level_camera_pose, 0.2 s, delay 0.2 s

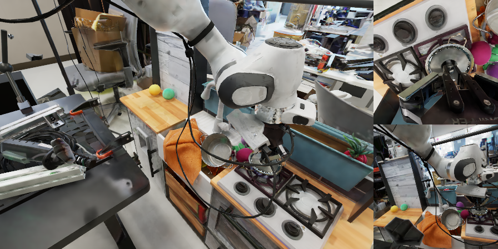R 247 426 399, 18 98 5, -31 1 95, 16. Camera 633, 0 60 80, 100 -1 0
R562606350518598505469501595016

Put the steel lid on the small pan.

R564609352520598506469500595000
